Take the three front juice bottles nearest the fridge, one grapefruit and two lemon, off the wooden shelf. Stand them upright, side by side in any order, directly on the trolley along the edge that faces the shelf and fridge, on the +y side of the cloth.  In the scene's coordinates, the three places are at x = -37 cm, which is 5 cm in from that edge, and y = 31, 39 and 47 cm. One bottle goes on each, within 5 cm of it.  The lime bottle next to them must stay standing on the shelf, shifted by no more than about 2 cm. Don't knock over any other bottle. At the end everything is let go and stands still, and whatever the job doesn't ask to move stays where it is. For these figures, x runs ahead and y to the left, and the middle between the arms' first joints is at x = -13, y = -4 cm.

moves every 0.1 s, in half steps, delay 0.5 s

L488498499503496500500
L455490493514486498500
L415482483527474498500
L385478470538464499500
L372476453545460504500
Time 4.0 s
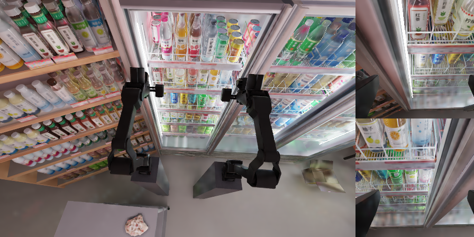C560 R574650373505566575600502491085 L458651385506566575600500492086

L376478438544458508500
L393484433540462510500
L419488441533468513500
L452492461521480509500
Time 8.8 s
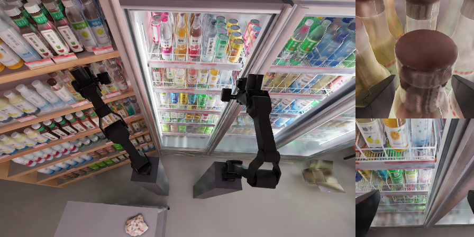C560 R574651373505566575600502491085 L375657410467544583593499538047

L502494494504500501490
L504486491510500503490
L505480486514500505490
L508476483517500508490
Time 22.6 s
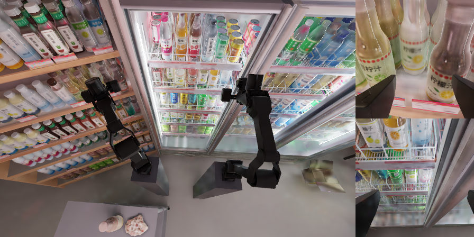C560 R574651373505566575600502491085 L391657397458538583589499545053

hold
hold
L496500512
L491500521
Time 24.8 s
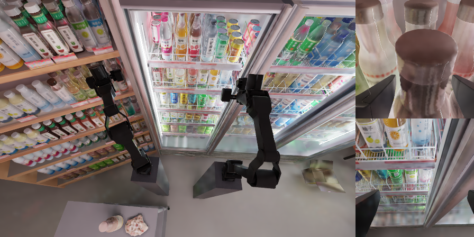C560 R574651373505566575600502491085 L391657417465537586593500538047

L504494495504500501490
L506484489511500506490
L507480485515500507490
L507474485517500508490
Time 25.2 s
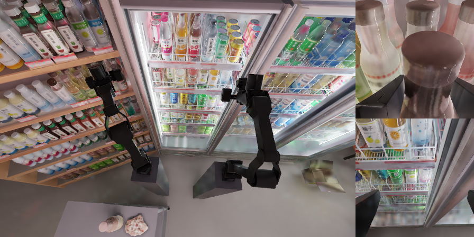C560 R574651373505566575600502491085 L390657417465537586592500538036

L504466488514500505490
L502458494508500503490
L501456496
L500458497
L500458497
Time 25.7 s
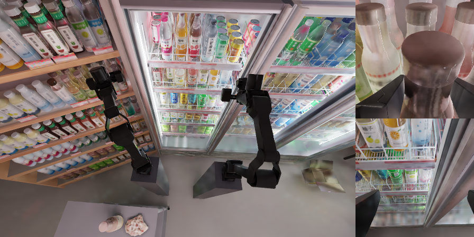C560 R574651373505566575600502491085 L391656415464532588592500538036

L500458497
L503464492
L505466486
L509476479500500500490
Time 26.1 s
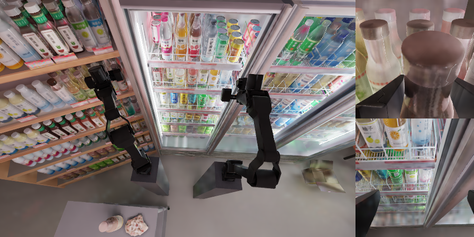C560 R574651373505566575600502491085 L392650414464528589593500538036

L511482476497500498490
L509486472496500499490
L509490472
L506490482
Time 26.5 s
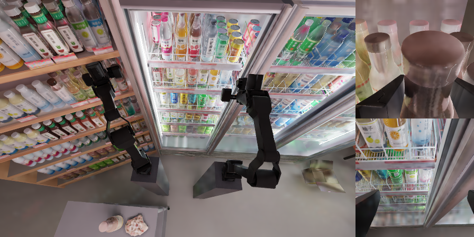C560 R574651373505566575600502491085 L392645413464528589593500538036

L507490485500500500490
L506490482498500499490
L506488482
L505486484500500500490
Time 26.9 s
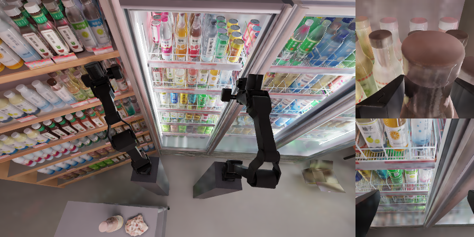C560 R574651373505566575600502491085 L394643409464532588593499538036

L505482486
L505482486500500500490
L503484490
L505480484
